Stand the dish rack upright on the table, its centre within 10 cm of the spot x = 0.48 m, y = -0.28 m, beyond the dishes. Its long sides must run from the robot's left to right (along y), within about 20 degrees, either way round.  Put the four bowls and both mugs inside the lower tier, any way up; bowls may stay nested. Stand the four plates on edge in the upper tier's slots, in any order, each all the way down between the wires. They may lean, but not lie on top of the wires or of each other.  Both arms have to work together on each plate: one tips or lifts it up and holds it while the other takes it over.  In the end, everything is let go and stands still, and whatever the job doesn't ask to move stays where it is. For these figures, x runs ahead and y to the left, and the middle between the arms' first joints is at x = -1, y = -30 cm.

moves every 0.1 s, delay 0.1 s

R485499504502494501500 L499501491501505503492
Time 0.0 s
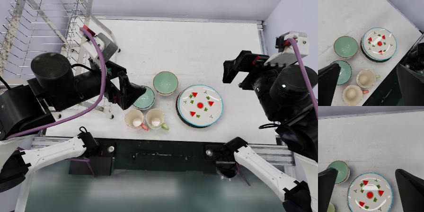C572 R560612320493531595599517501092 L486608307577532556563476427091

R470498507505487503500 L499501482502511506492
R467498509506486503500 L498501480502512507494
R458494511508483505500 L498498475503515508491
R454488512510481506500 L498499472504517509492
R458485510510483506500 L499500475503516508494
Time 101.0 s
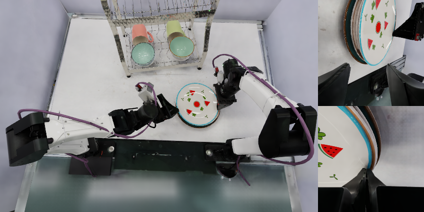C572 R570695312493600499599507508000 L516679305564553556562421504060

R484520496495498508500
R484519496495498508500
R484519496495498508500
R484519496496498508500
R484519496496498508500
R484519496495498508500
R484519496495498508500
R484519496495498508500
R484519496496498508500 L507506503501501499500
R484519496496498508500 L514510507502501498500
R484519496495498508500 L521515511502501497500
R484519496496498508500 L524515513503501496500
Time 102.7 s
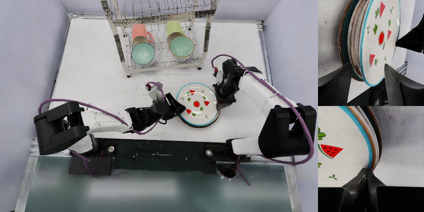C572 R569695312493600499599507508000 L526689311564552557560420505049

R484519496496498508500 L514513515502503499487
R484519496496498508500 L510508510502503499480
R484519496496498508500 L508501506502503498489
R485520498496498508500 L507498502502503498492
R485519498496498507500 L508495500502503497500
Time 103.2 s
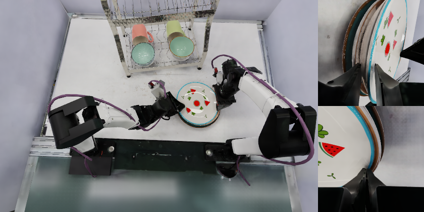C572 R569695311493600499599508508000 L528694316562552558561421505022

R485519498496498507500 L508495500502504497500
R485519498496498507500 L508495500502504497500
R485519498496498507500 L508495499502504497490
R485519498496498508500 L508495499501504497490
R485519498496498508500 L508494499501503497492
R485519498496498508500 L508494499501504497493
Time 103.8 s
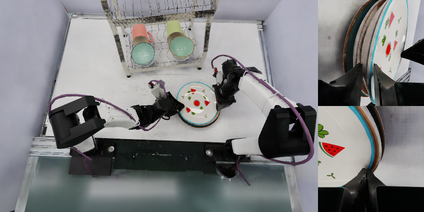C572 R569696311493600498599508509000 L528694316562552558561421505019

R485519499496498507500 L508494499501504497493
R485519499496498507500 L509493499501504497494
R485519498496498508500 L509493499501504497482
R485519498496498508500 L508494499501504497490
R485519498496498507500 L508494499501503497490
R485519498496498507500 L508494499501504497490
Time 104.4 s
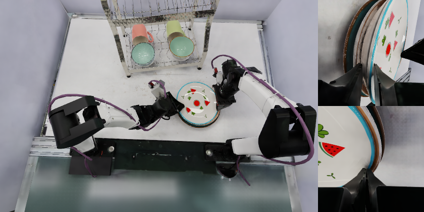C572 R569696311493600498599508509000 L528694316562552558561421505019

R485519498496498508500 L508494499501504497490
R490504499500496507500 L508494499501504497490
R494490499504494507500 L508493499501504497490
R499476499507492506500 L509494498501504497490
R500461498513489505514 L504480499501503499490
R502449497518487502507 L499465500500503502490
R496451494520486501510 L494452501499503505490
R490457493520485499500 L488442502499503507490
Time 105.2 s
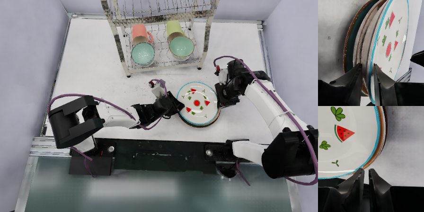C572 R569686310489598514598508519008 L527693316561555557564423506019

R484467492519485498512 L482436505500502506490
R481474492518486497509 L479434509501501504490
R487484494513491497506 L484441510
R489488494513493496509 L482439514503500498490
R488489495514494496508 L483435516504500497490
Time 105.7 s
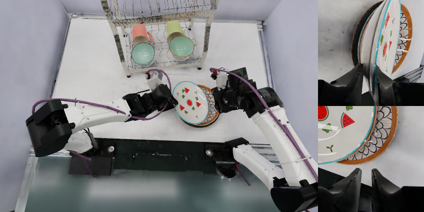C572 R562673306485592536592500539019 L518684317551569552577437508018

R489490497512495497506 L488435516505500495490
R487486499515495498509 L484430518506499494490
R487484501517496498509 L480427522506498494490
R489489502514497498507 L487432521507497491490
R492490505511499499500 L491436521509497490490
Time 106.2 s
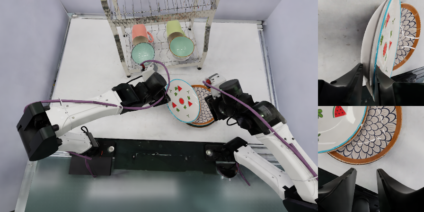C572 R557669302483586548586489549034 L509677319544577546584447509018

R492488506513500499508 L491434520509497490490
R486484504516497498508 L487428520508499492490
R486486503514497499506 L491431518509499491490
R491487506513500500500 L495435517510499489490
R491486507514501500509 L495433516510500489490
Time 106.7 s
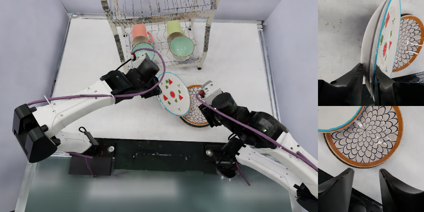C572 R552666299479579558581481556042 L500670324535581546588454513018

R485483504518498499509 L491425516509501490490
R485485504515498500506 L495428516510501489490
R490486507513501501500 L499433516511501487490
R490485508516502501506 L508445511511501486490
R483482503520497500506 L511452506510502486490
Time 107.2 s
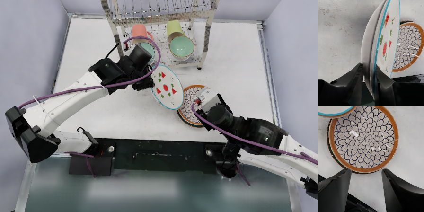C572 R548662298476570567576471558051 L494662328531583546590459514018

R476481499524493500509 L513453505510502485490
R475480501526494501505 L516452508511501484490
R476482504528496502505 L518451510512501482490
R476484504528496502500 L518450510512501482490
R474485504529496503500 L518450510512501482490
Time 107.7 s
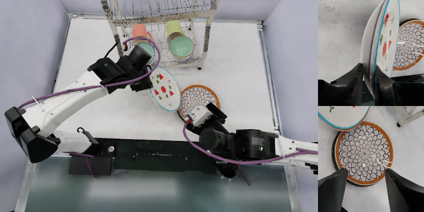C572 R540660295465554577565454561060 L492662327529585544592462514018

R473485504529495502500 L519450510512501482490
R472485503529494503500 L519450510512501482490
R471485501529493503500 L519450510512501482490
R471484500527493504500 L519450510512501482490
R473481499525494504500 L518450510512501482490
